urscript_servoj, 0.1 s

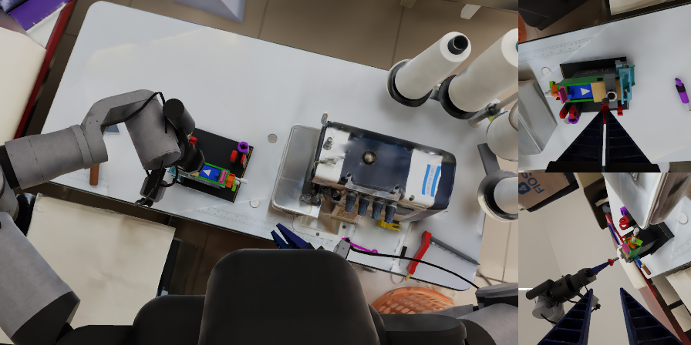R joints -18 -55 101 -116 102 64 146, 196 -42 185, 80 58 -12, -34 28 -90, 37. L joints -84 64 -86 -108 87 66 -129, 354 166 175, -2 -2 -100, 44 90 -3, 5. Camera 145 -1 1159, 18 0 -98, 0 -100 0
servoj([-0.3056, -0.9613, 1.7591, -2.0233, 1.7799, 1.1210, 2.5438]) # right
rq_move(164) # right
servoj([-1.4689, 1.1193, -1.5005, -1.8825, 1.5141, 1.1514, -2.2579]) # left
rq_move(242) # left

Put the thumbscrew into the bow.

rq_move(162) # right
servoj([-1.4568, 1.1066, -1.4792, -1.8720, 1.4999, 1.1931, -2.2788]) # left
rq_move(255) # left
